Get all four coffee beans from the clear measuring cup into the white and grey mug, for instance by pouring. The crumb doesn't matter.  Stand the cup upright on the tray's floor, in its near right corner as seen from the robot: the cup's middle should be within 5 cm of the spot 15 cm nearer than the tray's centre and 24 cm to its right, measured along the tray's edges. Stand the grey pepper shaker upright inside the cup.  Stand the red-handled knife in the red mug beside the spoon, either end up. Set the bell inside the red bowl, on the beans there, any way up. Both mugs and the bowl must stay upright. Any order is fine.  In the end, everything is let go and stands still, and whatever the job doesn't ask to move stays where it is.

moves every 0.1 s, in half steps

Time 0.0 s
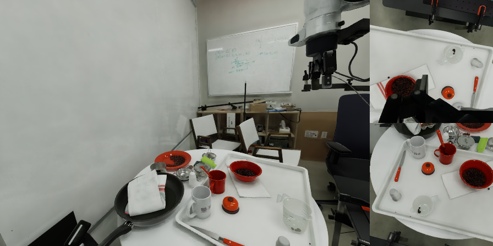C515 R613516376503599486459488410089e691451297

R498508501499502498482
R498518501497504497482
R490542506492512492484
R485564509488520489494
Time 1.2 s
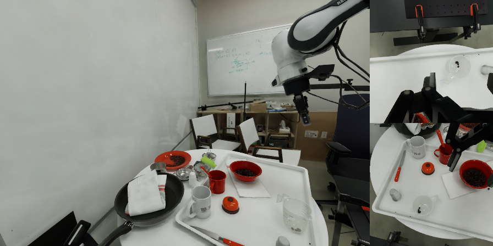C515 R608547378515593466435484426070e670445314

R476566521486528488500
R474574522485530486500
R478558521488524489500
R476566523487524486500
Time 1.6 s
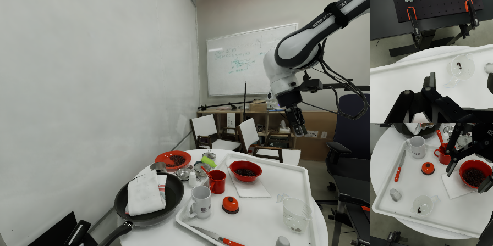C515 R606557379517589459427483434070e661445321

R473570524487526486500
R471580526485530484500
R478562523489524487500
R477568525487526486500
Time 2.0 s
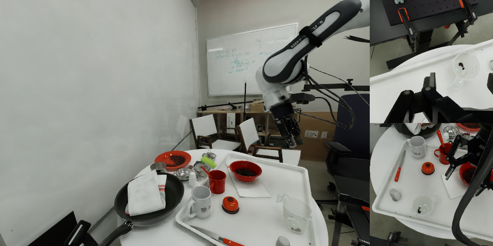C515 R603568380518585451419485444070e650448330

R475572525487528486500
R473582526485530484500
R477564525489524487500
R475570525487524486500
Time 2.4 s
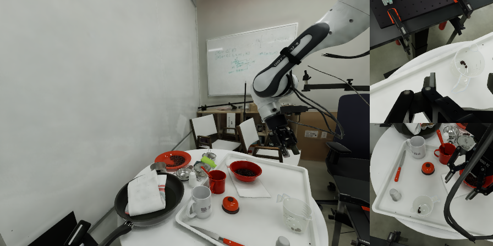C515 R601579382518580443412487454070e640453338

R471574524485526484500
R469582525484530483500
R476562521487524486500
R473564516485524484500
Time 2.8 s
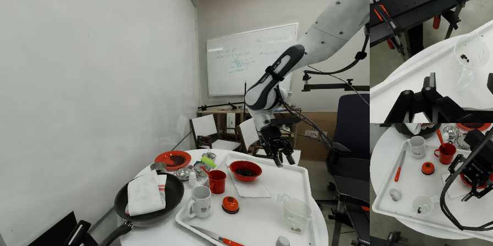C515 R598590383516576437407490465070e631460347

R468558511485524484500
R466554506485524484500
R468544504487522486500
R469536500486520488500
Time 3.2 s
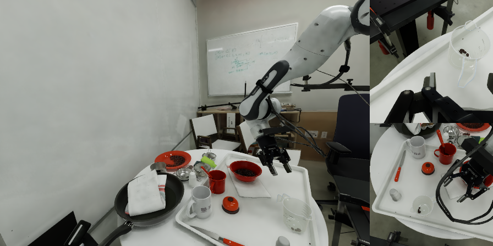C515 R595600383515571431404495474070e624467353

R469526498488518491500
R469520498488516491500
R471514499489514493500
R476510498491512494500
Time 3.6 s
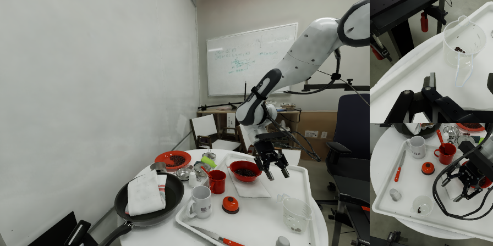C515 R593604383514568428402498479070e621472356

R478506498493512494500
R478504497493512494500
R478502497493512496500
R479502495491510496500
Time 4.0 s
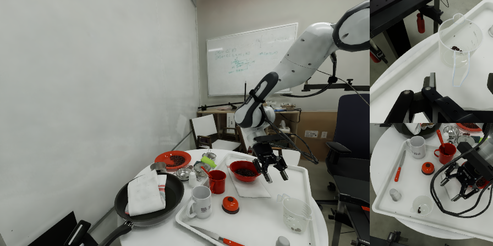C515 R591606382513567426402499482070e620474357

R482498498493510496500
R484496500495508497500
R487494501494506499500
R487490501496506499500
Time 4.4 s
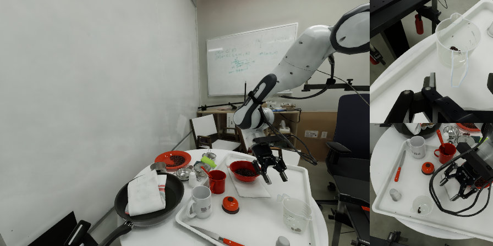C515 R590607381512566426401500483070e619475358

R489490501496506499500
R489490501496506499500
R491492502496506499500
R493494502
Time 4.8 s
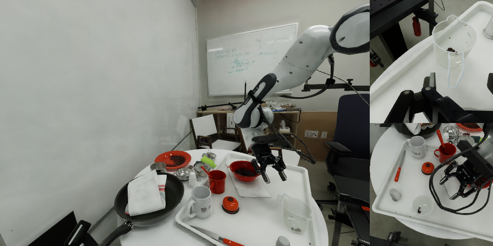C515 R589606381511565425401500485070e619476358

R498498501
hold
hold
hold
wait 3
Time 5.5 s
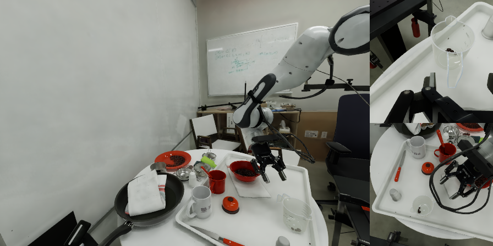C515 R589606382510564424401500486070e619476359

R503518480500500500478
R506534458500500500478
R508548444500500500481
R512556437502498500491
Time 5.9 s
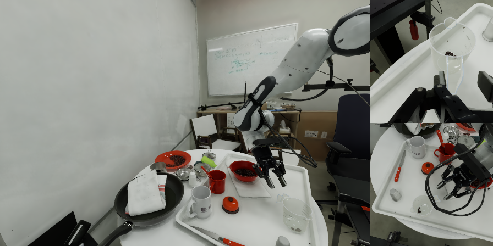C515 R589609377510563423401500487048e619477359

R513546450
R511534464506498501500
R509518482505498503500
R506510491505498503500
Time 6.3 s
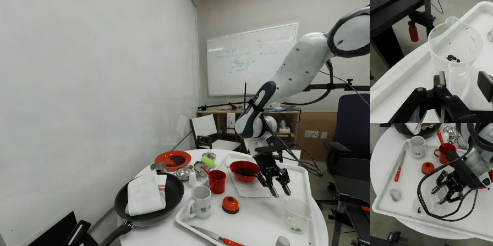C515 R589614372511562422401502487048e617478359

R507506496505498503500
R507506498505498503500
R505506495505498503460
R507506496505498503460
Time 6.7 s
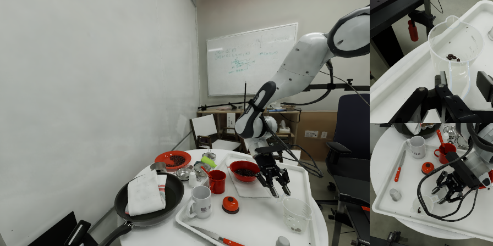C515 R589615372511563423401502488041e617478359

R505502495505496503460
R505498495503496503465
R503494497503498503475
R504494499501498502477
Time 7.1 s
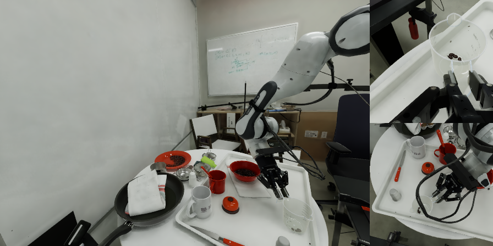C515 R590615371511564424401501486024e617477358

R504496501501500502477
R504498501500500500477
R500494502
R495488503
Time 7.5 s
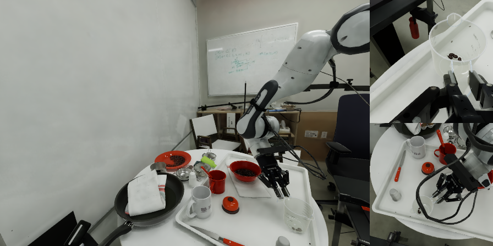C515 R590615371511565424401500486024e618476357

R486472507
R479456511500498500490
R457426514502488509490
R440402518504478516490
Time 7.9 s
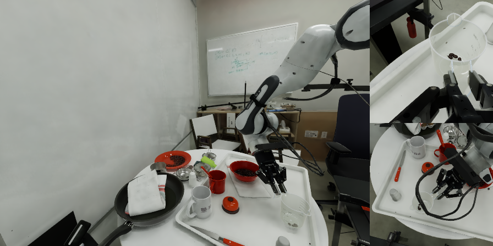C515 R588611372510566425401498485024e618474356

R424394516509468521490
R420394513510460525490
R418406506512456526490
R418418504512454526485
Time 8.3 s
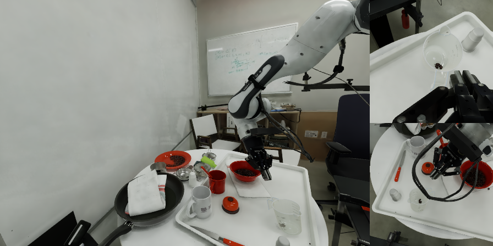C515 R575596374511572432406485469008e621467349

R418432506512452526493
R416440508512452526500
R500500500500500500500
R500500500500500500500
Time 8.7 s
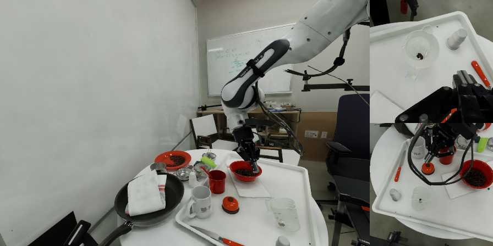C515 R563586373513578439416476452001e622463344

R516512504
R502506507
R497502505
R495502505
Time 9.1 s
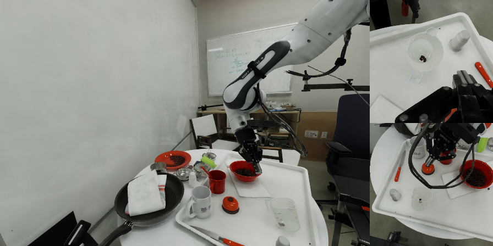C515 R565587373513577438415476453001e623463344

R498508508499502498540
R500512508497502495540
R506530516495506486540
R513548522491510477540
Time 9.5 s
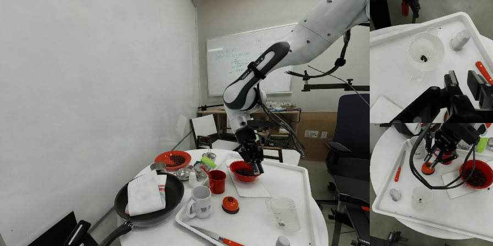C515 R566588374513577437414477454027e622464346

R519570530488514466540
R524586537484516459539
R520574534487512464529
R520572536487510464520
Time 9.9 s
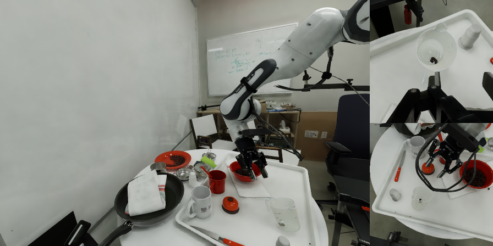C515 R569598376517571432409486462064e617473352

R518564535487510464511
R518554535488510464500
R514546533491508469500
R514540528493506471500
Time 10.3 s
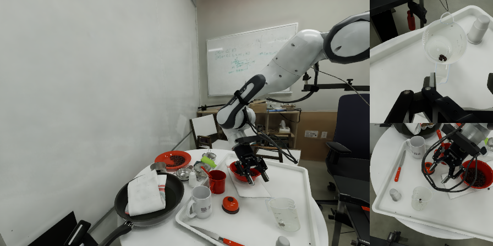C515 R571606379521565427405495468070e612482358

R513534524494504474500
R513528522494502476500
R514524520495502478500
R514524520495502478500
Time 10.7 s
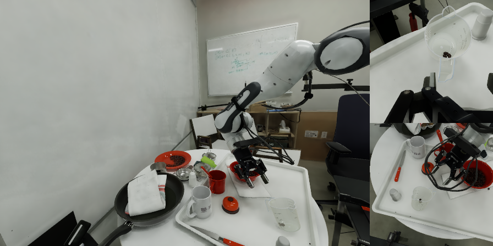C515 R572609381524562425405500470070e610488361

R512520517497502481500
R513518516496502483500
R513520516496502483500
R513516514496500483500
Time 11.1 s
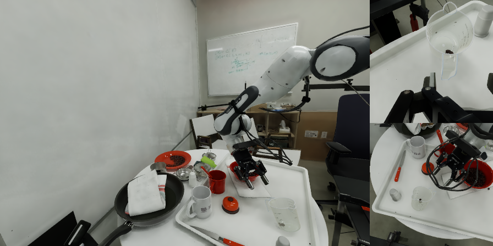C515 R573611382525560424404503471070e609491362

R511512513498500485500
R510510511499500487500
R510506509499498487500
R508504508499498487500
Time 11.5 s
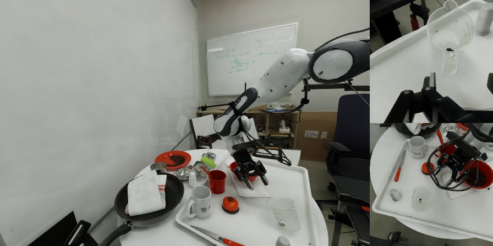C515 R573612383526559423404505472070e609493363

R508504508499498487500
R506506508500500492500
R505506505500500494500
R503504503
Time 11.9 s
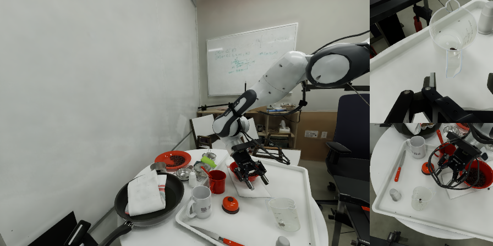C515 R574613383528557423405509472070e608495364

hold
hold
hold
R500496498
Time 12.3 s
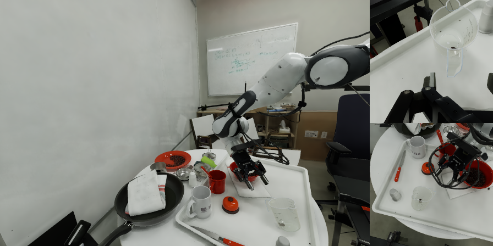C515 R574613384529557423405509471070e608496364

R500496498
R501496496
R501496496
R501496496
R501496496
R511508474500500500482
R520520452500500500482
R524532436500500500485
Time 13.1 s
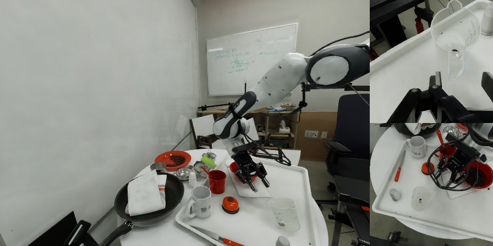C515 R576614381530556422405510471055e608496363

R524540430501498502495
R517532442
R509522457502500507500
R502510474502502509500
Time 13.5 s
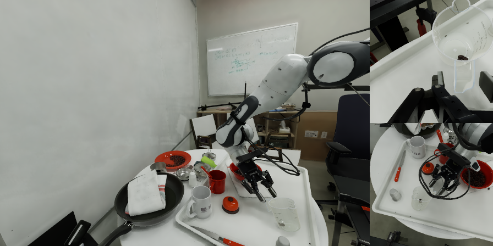C515 R579619374532555423406513470052e606495361

R497502487501502511500
R494498492501502511500
R492498492501502511500
R492500492501502511460
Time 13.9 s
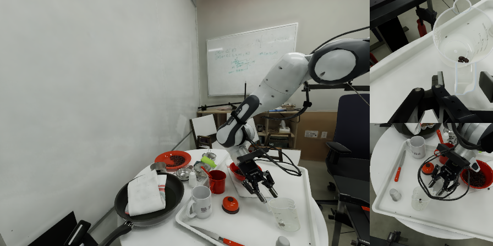C515 R579619373532556423405513470051e607493361

R494504492499502510460
R494502490500502508460
R496502493499502504461
R497500495500502502471
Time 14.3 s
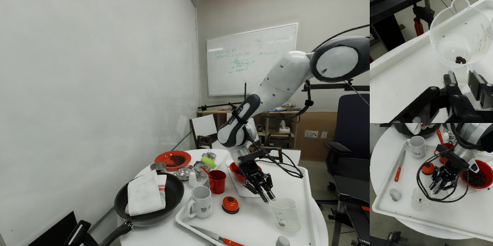C515 R579620372529557423405510471024e607492360

R498500500500500502477
R500500502500500502477
R500500502500500500477
R500492502
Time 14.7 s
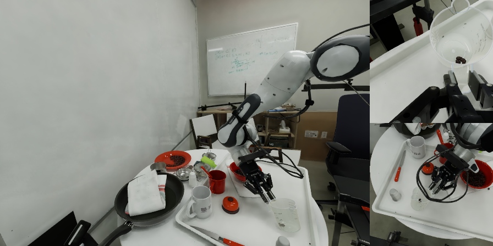C515 R579620372529557423405509471024e607491360

R500482502
R491456504501498502490
R484432504502496507490
R466410506506486516490
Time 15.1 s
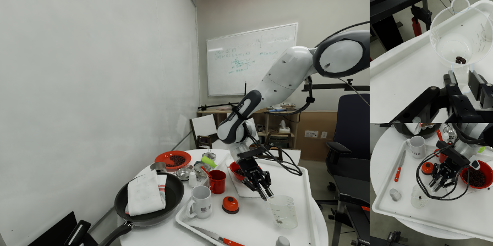C515 R577617373528559424405507471024e608489359

R451394506510478525490
R439392505513470532490
R435398504516466535490
R433414504520464536490
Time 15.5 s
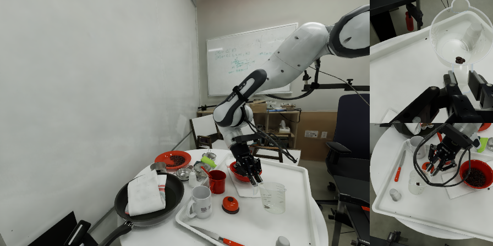C515 R566601374524567430408493462024e612479354

R433428506522464536490
R431440505522462536490
R428448507520462536490
R426456506520464536490
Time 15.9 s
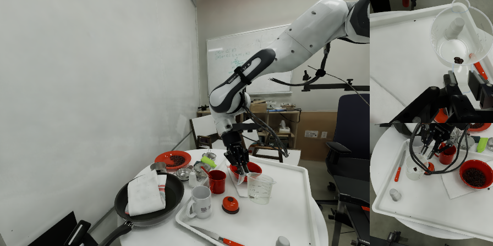C515 R552589375518579442420477444024e615471348

R426462508520464536490
R451476508514474524490
R449480508514472524490
R440482510515470529490
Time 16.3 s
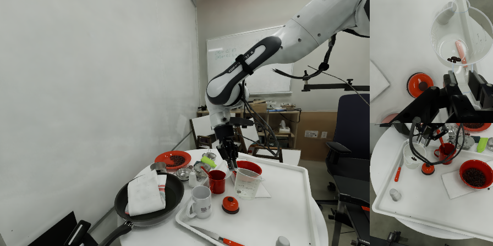C515 R541584375511586450433469433024e617468344

R430480509518466534490
R422476505520466536490
R421474501522466536490
R424472499521464538490
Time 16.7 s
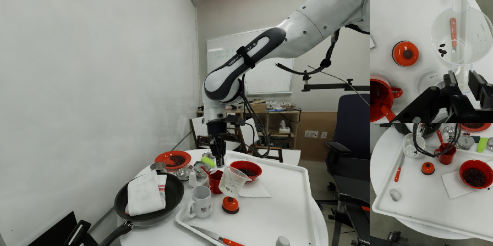C515 R528580376500591459452464420024e617466342

R429474496519464538490
R433476495519464538490
R437478495517466539490
R438480491517466539490
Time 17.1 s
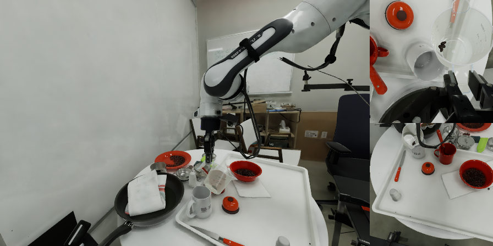C515 R517575376487594467474465410024e619464340

R443484490517466539490
R447484489517466539490
R452488488516466541490
R455490489516466541490
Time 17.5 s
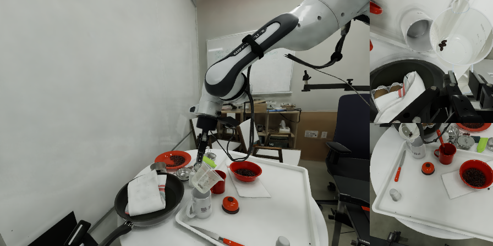C515 R509573375473592472493469405024e620462338

R461494492516466541490
R463496493516466541490
R467500492517466539490
R469504492517468537490
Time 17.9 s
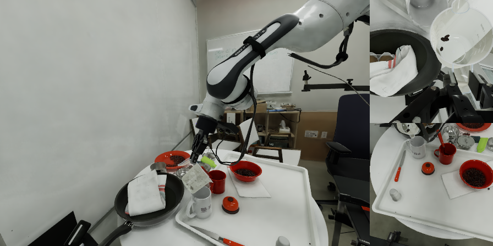C515 R502572373456586474517480404024e621461339

R479504495514474528490
R481506495512478526490
R479508495510478525490
R478510497510478525490
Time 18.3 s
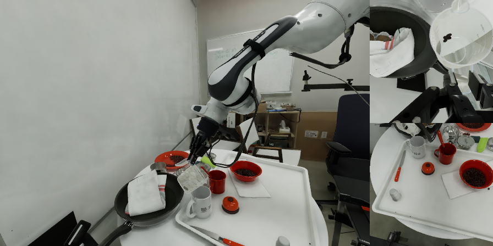C515 R500572372449582475528488405024e622461340

R476514496510478525490
R475518500510478525490
R475520500507482520490
R477518500506486516490
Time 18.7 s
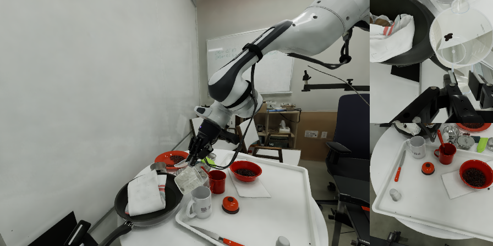C515 R499573372442577473538497408024e623462342

R479514501503490511490
R481510501500494508490
R481508501499496506490
R483506502
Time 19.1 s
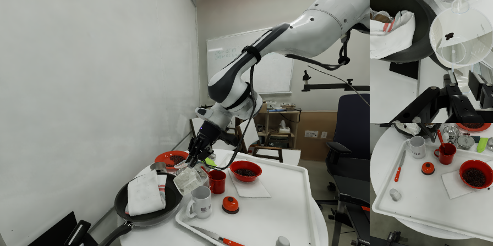C515 R499574372440575473541499409024e623463344

R483506502
R483506502
R484504504
R486502505
